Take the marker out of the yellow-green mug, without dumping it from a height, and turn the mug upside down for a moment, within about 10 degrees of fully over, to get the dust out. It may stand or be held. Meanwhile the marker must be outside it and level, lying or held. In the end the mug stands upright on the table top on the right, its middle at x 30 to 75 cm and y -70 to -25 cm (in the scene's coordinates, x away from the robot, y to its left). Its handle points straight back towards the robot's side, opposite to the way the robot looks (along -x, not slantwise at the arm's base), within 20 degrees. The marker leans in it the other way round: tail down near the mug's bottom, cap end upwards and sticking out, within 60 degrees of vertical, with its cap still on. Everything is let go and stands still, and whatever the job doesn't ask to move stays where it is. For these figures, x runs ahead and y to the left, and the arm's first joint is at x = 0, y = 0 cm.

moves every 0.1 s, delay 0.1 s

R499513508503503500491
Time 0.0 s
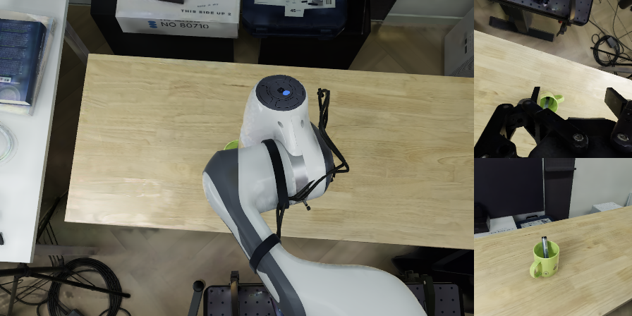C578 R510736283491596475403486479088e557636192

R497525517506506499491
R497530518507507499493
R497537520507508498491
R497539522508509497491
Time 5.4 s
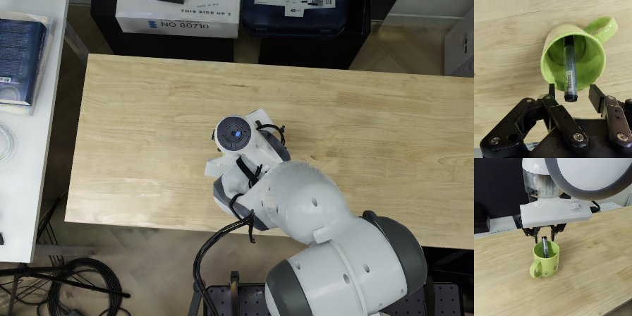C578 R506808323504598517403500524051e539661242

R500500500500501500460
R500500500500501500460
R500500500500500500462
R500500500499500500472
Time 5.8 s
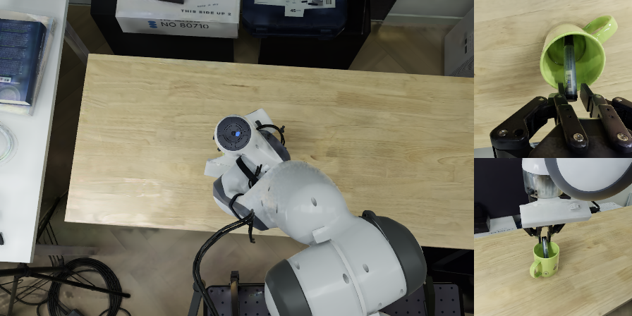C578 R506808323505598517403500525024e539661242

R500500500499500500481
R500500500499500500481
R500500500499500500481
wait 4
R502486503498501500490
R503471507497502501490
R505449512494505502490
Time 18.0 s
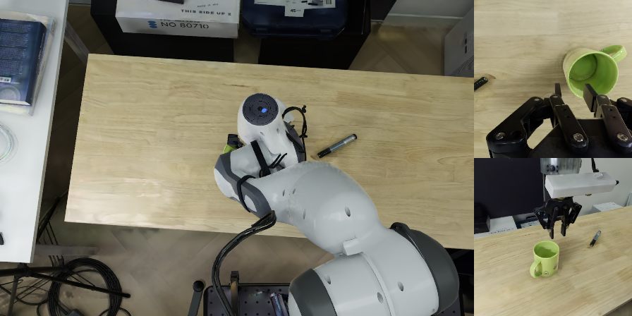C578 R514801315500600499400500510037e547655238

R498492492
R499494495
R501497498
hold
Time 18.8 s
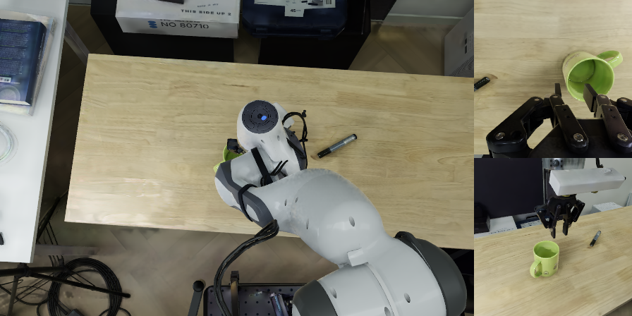C578 R514798313500600500400500508037e547653235

R499503502
R499503502
R499503502
R499503502
R499502502
R499502502
R499501502
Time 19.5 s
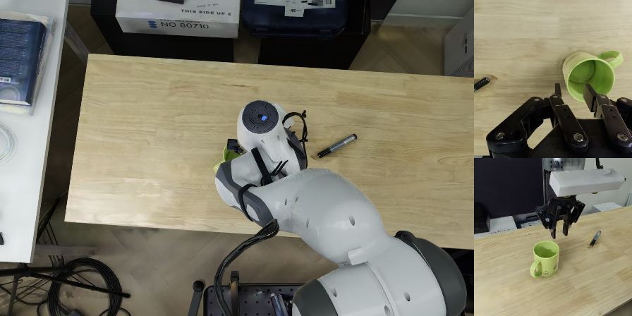C578 R514799313500600500400500508037e547653235

R499500503
R499500502
hold
hold
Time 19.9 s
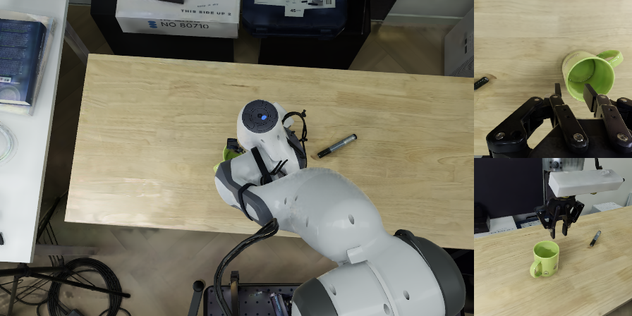C578 R514799314500600500400500508037e547653236

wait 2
R500514500
R500529500
R500531501
R501536502
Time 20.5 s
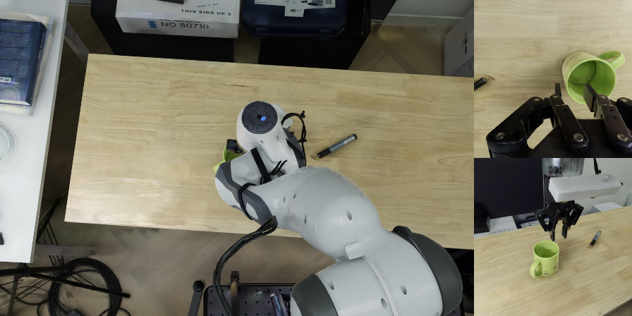C578 R514804313499600499400499507037e547656238

R502536504
R502531505
R502526505
R501519504
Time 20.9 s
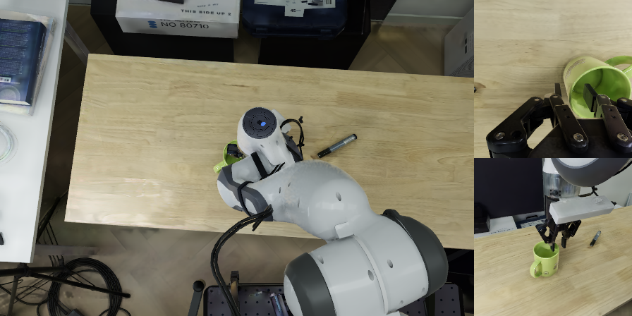C578 R514813313499600499400499507037e546660244

R501513504
R501508503
R501506503
R502503502
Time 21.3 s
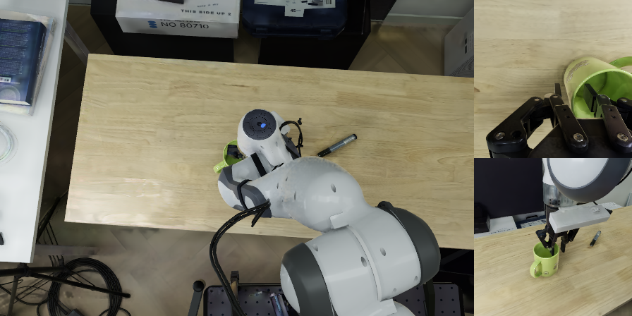C578 R514817313499600499400499507037e545664246

R502502502
R502501502501501498463
R502500502501501498463
R502500502501501498466
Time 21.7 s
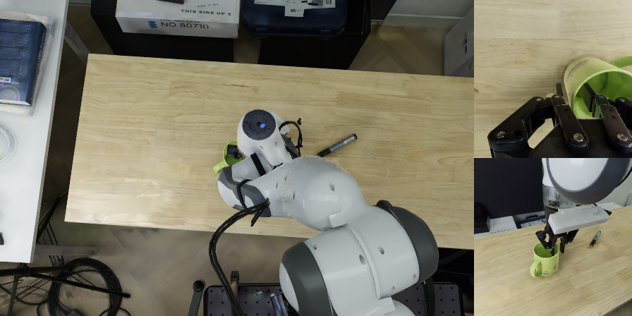C578 R513818313499600499400499508029e545664247

R503500501501500499476
R502500501501500499486
R502501499500500499493
R502501498500500499494
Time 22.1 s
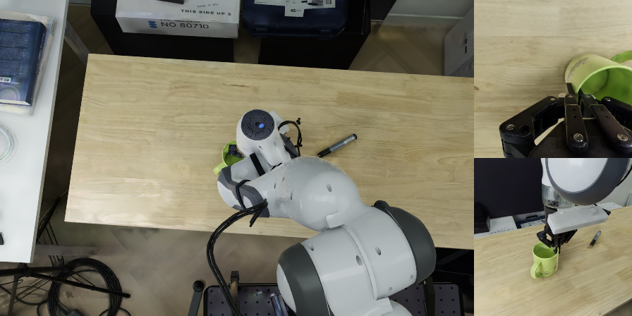C578 R513818314500600500400500508006e544664247

R502501498500500500494
R502501498
R502501498
R502501498
R502501498
R502481498
R503462498500500502494
R503447497499499510494
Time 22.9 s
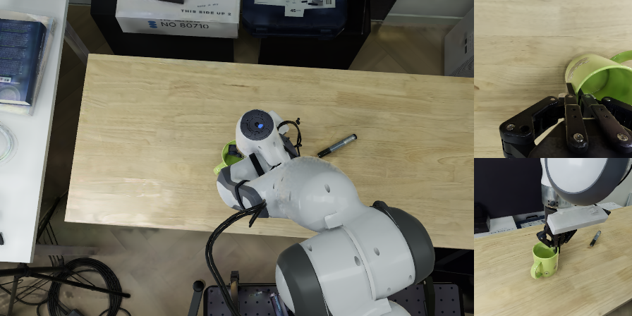C578 R514817314500600500400500508006e545663246

R503434496497498518494
R504434493496495524494
R507439492497494526494
R506448491497493527494
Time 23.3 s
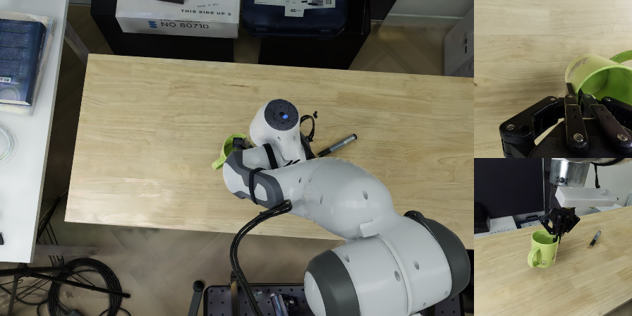C578 R514804316480598498402480509006e556658242

R502455490498493527494
R498459491498493528494
R495459492499493528494
R495458494500493529494
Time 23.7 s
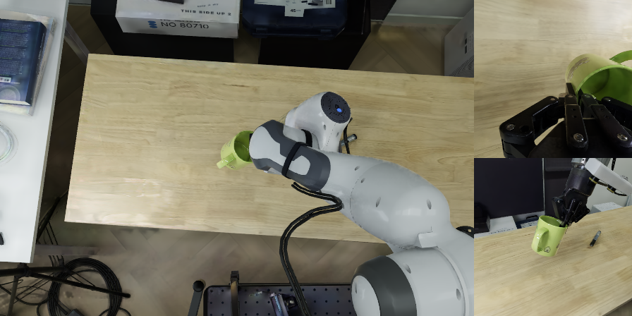C578 R517796314458591494409459507006e568655239

R494457496500493529494
R494457498501494530494
R493456502501494531494
R492455505502495532494
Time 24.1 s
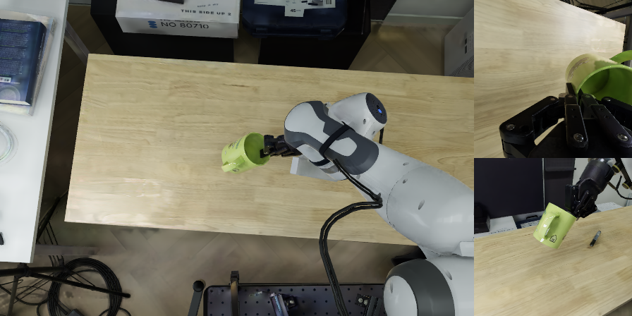C578 R519788310435575489424435505006e579655236

R492454508502496533494
R493453509503497534494
R494452510503497535494
R495451510503498535494
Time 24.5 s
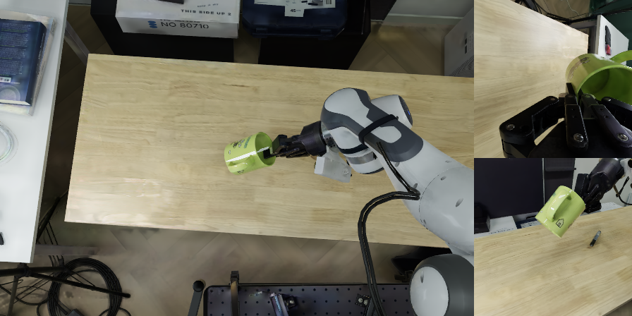C578 R521781309420558485441420504006e587657236

R496449511503498535494
R498448511504499536494
R499446511504499536494
R501445511504500536494
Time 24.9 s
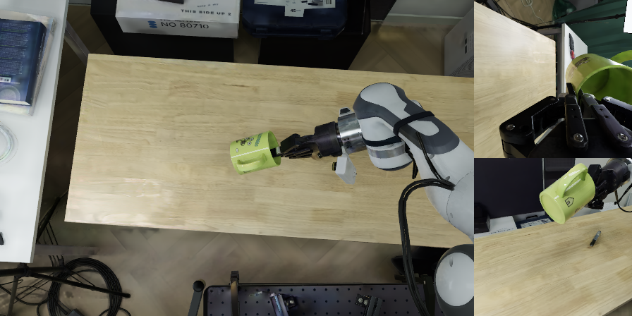C578 R522774307407534483465406505006e597664237

R503444511504501536494
R505443511504502536494
R507442510504502536494
R510441510504502536494
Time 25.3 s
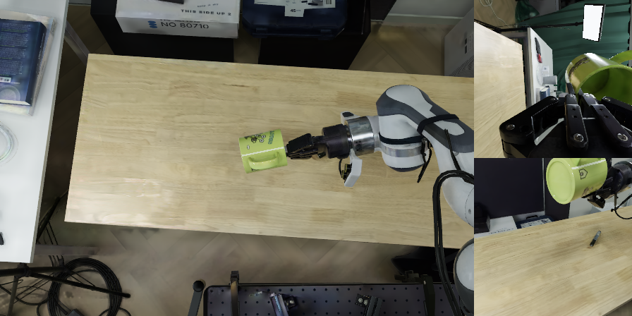C578 R523765306402506482492401507006e606673238

R512440510504503536494
R514440510504504536494
R516439509504504536494
R518439508504505536494
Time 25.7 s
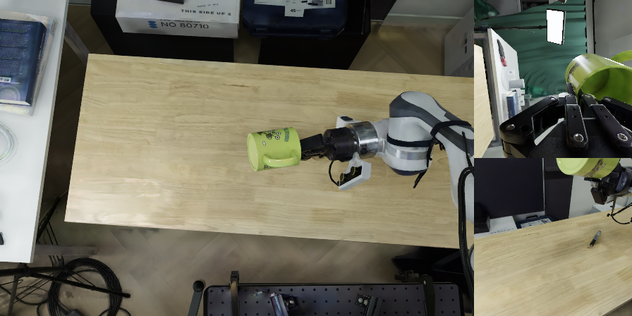C578 R526754304405475482524403509006e614683238

R520439507503505536494
R522439506503506536494
R524439505503506535494
R526439505503506535494
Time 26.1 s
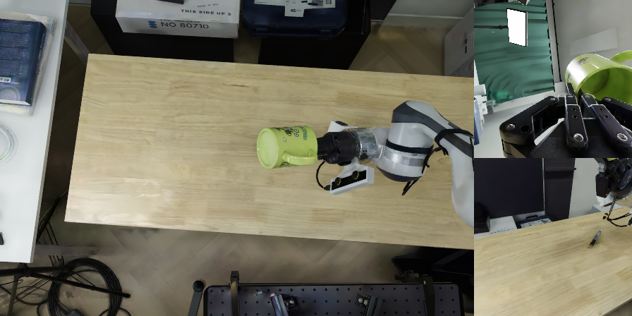C578 R529744303414452484547413510006e619692238

R527439504502507535494
R529439502502507535494
R530440500501508535494
R531440498501508534494
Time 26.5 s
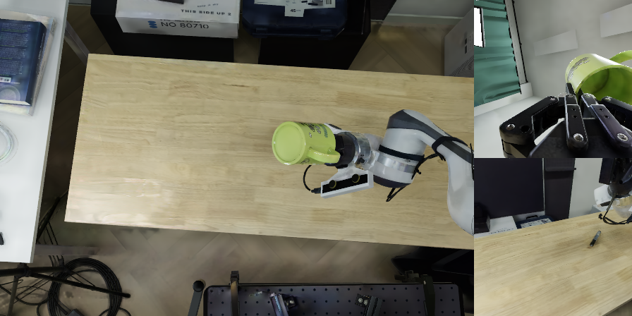C578 R533733302431429487570430511006e623700237

R532440497500509534494
R533440495499509534494
R534440494499509534494
R535440493498509533494
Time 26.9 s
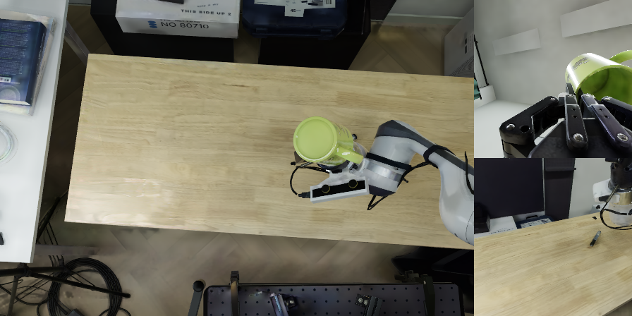C578 R538721300454412492588453511006e626706235

R535441492497510533494
R535444492497510531494
R534447491497510529494
R529459494498509521494
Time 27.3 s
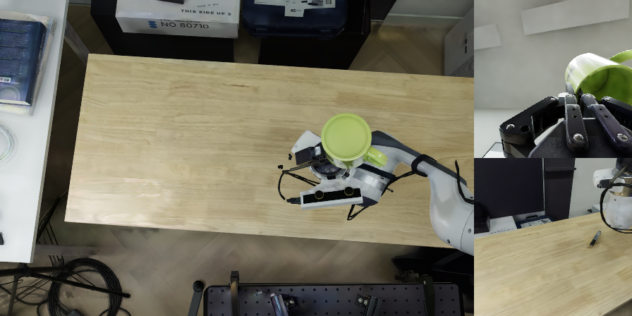C578 R544708298480402497597480510006e628710233

R523471497499508514494
R519480500500507508494
R517483501500507505494
R516484502501507505494
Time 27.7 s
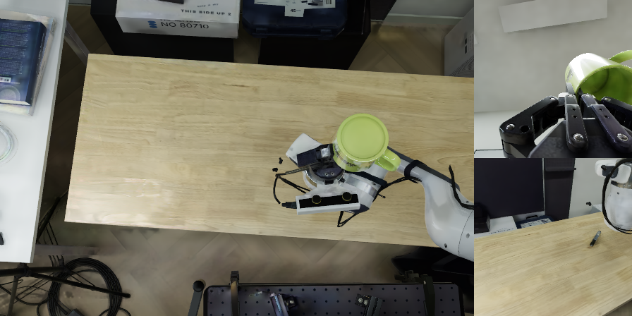C578 R547703296491400500599491509006e629712231

R515484502501507504494
R510486501501506503494
R505490500501504501494
R501495499
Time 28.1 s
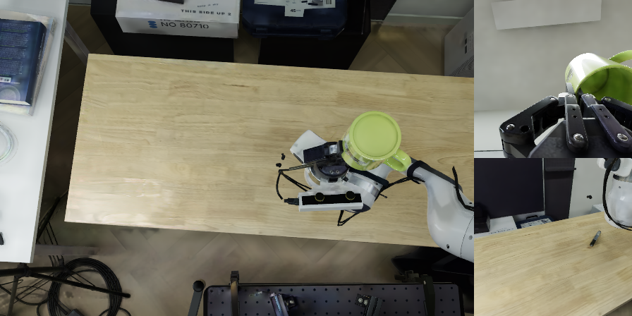C578 R551700297496400499600496503006e630712230

R498498499
R497499499
R498500500
R498500500
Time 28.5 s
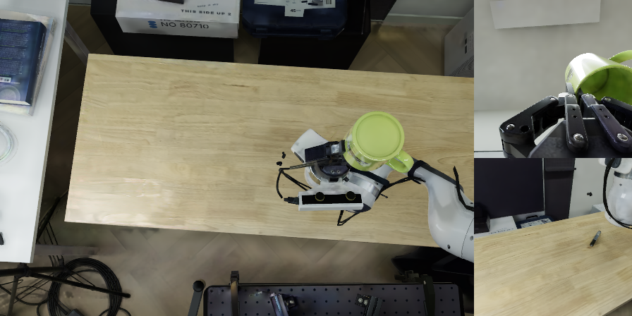C578 R551699296496400499600496502006e630711230

hold
hold
hold
R500502500
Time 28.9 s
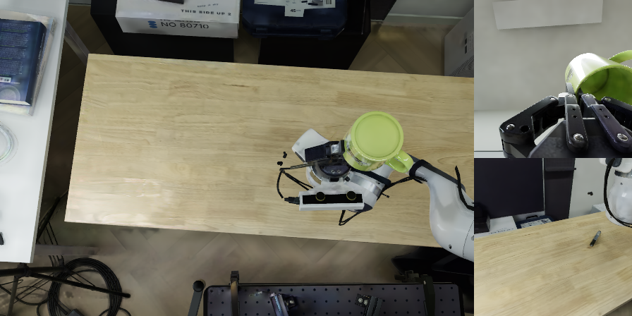C578 R551699296495400499600495502006e630710230

R500502500
hold
hold
hold
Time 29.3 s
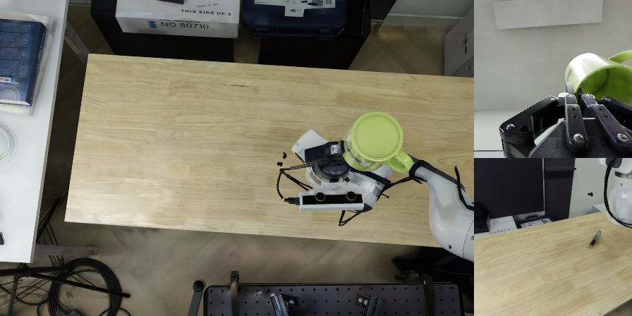C578 R551699296495400499600495502006e630710230

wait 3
R502509497502500493494
R504517493503500486494
R507526490505500478494
R511530487507499473494
R514532489508499470494
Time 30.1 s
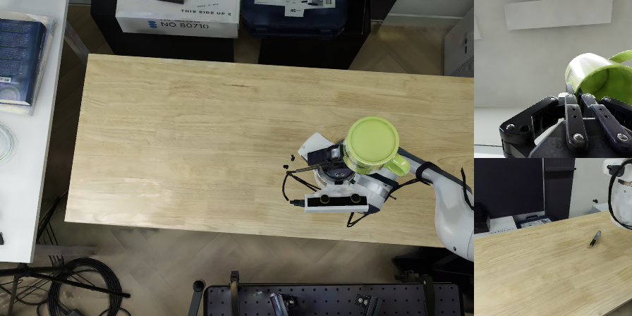C578 R552704295485401498599485501006e630707229

R514532491508498469494
R514533494508497468494
R513535497508497468494
R514537500507497468494
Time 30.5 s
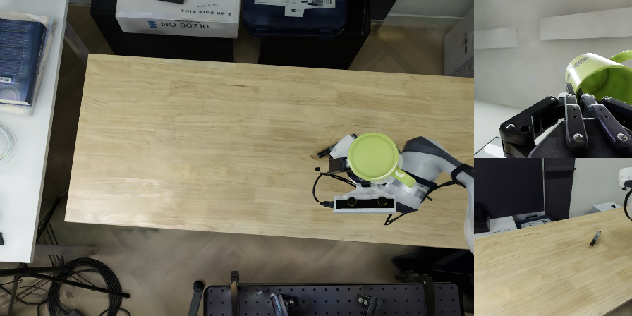C578 R558712291459409490591459498006e631699224

R516539502507497468494
R519541504507497469494
R522542506507498469494
R525543508506498470494
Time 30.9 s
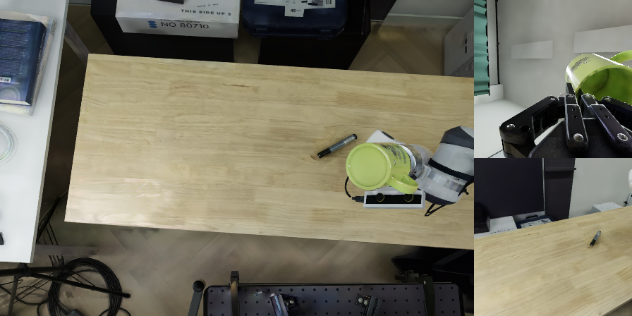C578 R564721291435426482576435493006e630693222

R527544510506498470494
R529546511506498470494
R530547513507498470494
R531548515507499471494
